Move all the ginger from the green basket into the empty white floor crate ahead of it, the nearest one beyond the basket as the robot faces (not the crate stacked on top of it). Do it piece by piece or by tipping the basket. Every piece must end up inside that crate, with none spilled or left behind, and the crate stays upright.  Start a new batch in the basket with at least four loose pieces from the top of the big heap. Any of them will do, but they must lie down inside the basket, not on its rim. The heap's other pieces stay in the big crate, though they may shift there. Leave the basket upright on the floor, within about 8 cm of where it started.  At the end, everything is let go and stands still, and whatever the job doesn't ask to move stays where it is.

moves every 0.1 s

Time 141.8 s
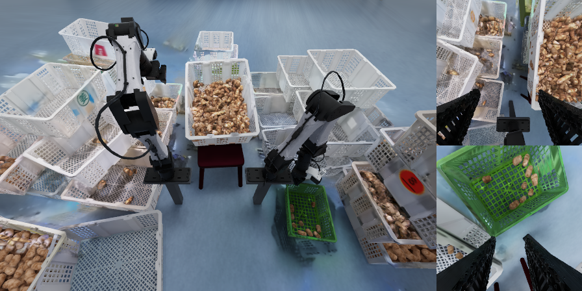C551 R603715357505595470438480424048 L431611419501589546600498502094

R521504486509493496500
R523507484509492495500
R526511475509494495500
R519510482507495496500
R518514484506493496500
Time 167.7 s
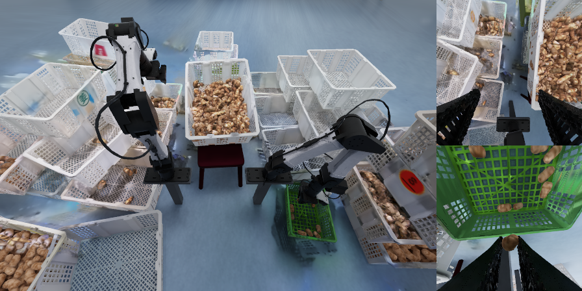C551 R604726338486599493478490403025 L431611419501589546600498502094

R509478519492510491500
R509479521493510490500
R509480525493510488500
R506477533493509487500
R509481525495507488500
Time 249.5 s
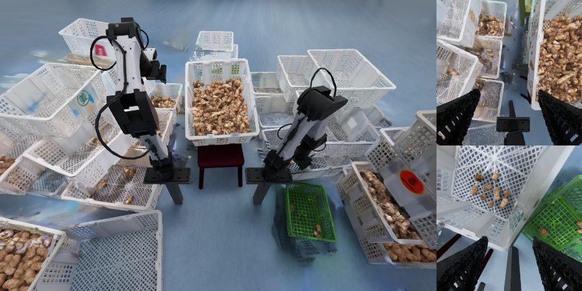C551 R604711382506599512553507415072 L431611419501589546600498502094

R484504449489505513500
R486505442489507513500
R485504454491505512500
R482508458492504513500
R482511456493505515500
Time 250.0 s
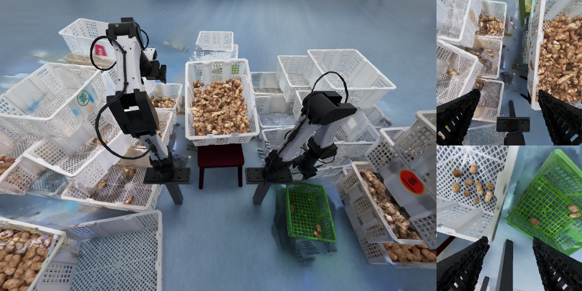C551 R606711366502600507540505408072 L431611419501589546600498502094

R483515450493508516500
R485521450493510518500
R490524456494510517500
R492523465495508516500
R491527470496508516500
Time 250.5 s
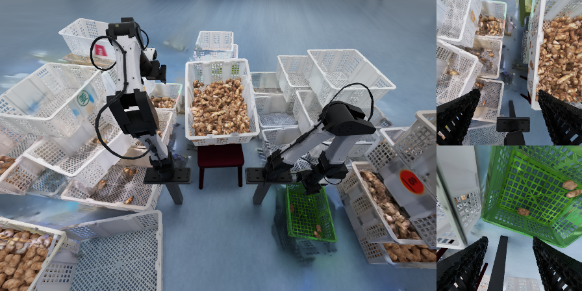C551 R607719350491600503520505402072 L431611419501589546600498502094

R491532473496509516500
R490534475496510516500
R488538478495510514500
R488541482495510513500
R488543484495511512500
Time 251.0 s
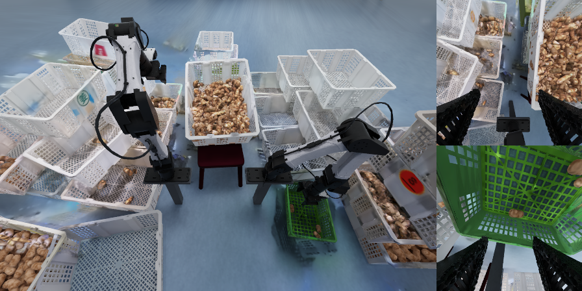C551 R608733342480598503506504400072 L431611419501589546600498502094

R488533487496509511500
R487529489496507509500
R485526492497505508500
R481527494497504508500
R479524495498503509500
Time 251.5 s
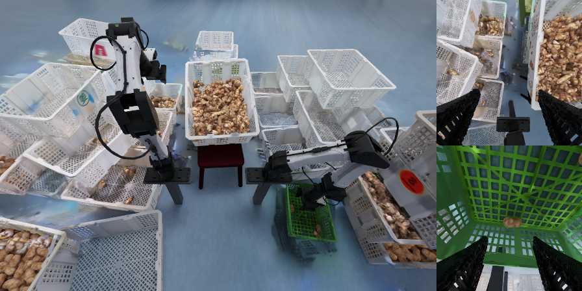C551 R608743339478597502498502400072 L431611419501589546600498502094

R481520495498502508500
R483517496498502508500
R482515496498501508500
R480515497498501508500
R479515498498501508500
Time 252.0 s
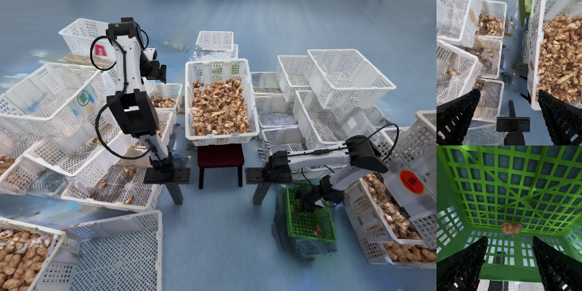C551 R609747339478597502497501400072 L431611419501589546600498502094

R478515498498501508500
R479514498499501508500
R480511498499501508500
R481508498499500508500
R480507498499500509500
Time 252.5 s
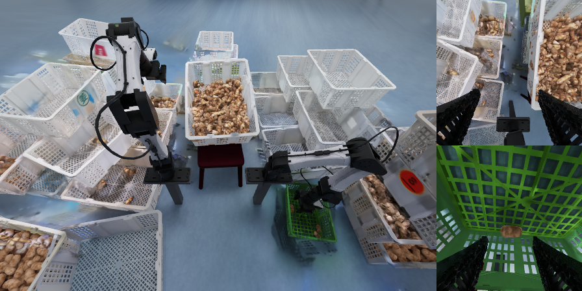C551 R609750339478598502497501400072 L431611419501589546600498502094

R479506498499500509500
R479506498499500509500
R478504499499500509500
R482501500500500507500
R488499500500500505500
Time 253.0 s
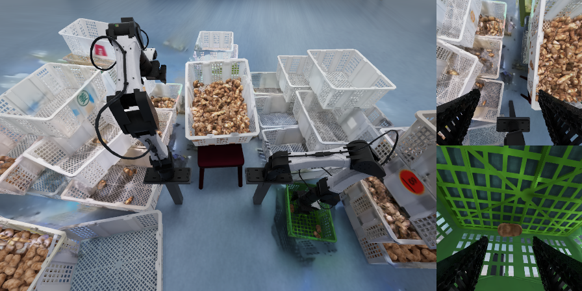C551 R605752338474597501496500400072 L431611419501589546600498502094

R493498501500500504500
R495499501
R497499501
R498500501
hold
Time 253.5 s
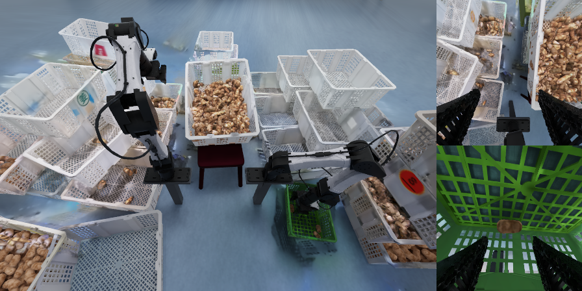C551 R604751338471596501496499400072 L431611419501589546600498502094

hold
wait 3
R499507498501500500500
R497513496502500501500
R500517496
R505515496
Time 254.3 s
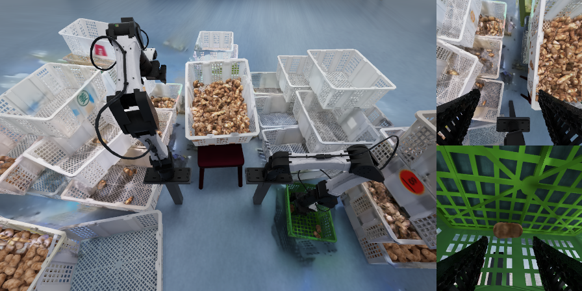C551 R602755337468595502495500400072 L431611419501589546600498502094

R509512497
R510509498501498498500
R507508499
R501505500
R496504502501498501500
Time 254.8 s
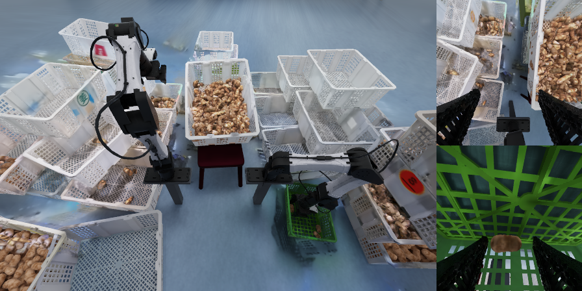C551 R604759337469595502494500400072 L431611419501589546600498502094

R494503503
R494502503501499501500
R496501502
R498501501
hold
R499500501
hold
hold
hold
R502500501
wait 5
R501500499500500499495
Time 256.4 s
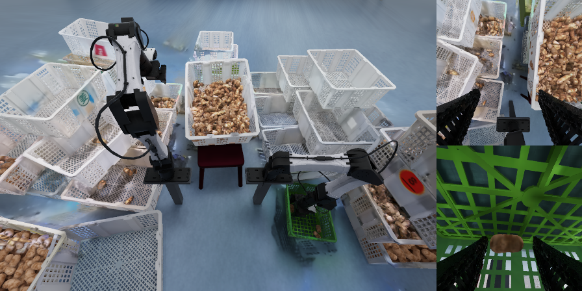C551 R603759337468595502495500400071 L431611419501589546600498502094

R501500499500500499495
R501500500500500499492
R501500500500500500492
R501500500500500500492
R502500500500500500492
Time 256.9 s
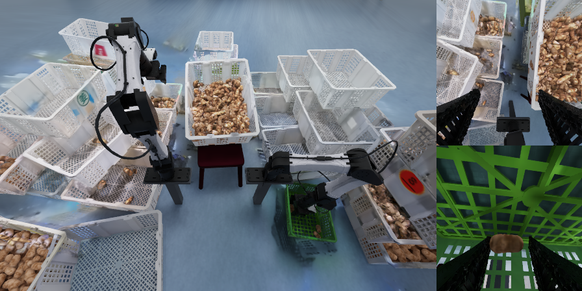C551 R603759337468595502495500400058 L431611419501589546600498502094

R502500500500500500492
R502500500500500500492
R501500500500500500492
R500500500500500500492
R500500500500500500492
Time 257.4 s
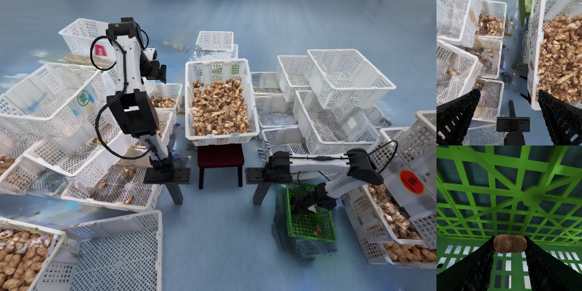C551 R603759337468595502495500400046 L431611419501589546600498502094

R500500500500500500492
R500500500500500500495
R500500500500500500495
R500500500500500500506
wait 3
R503489500
R506479500
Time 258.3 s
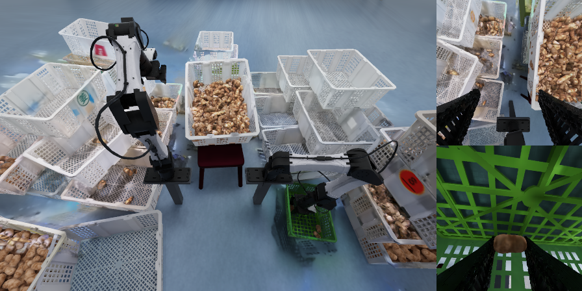C551 R603759337468595502495500400045 L431611419501589546600498502094

R512457501498501498500
R517437503497502497500
R517426510495503495500
R513425516493505493500
R500430526492507492500
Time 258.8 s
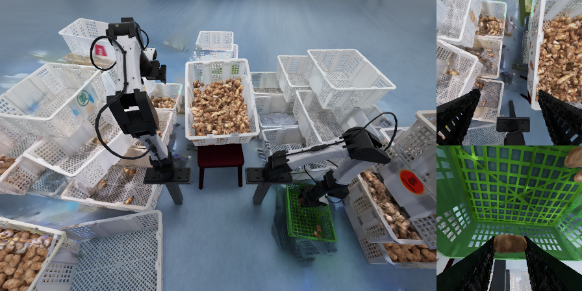C551 R610736340479598498495497400045 L431611419501589546600498502094

R490434531491510491500
R486443539489512488500
R486450543488514484500
R488465543489513483500
R489477538490514484500
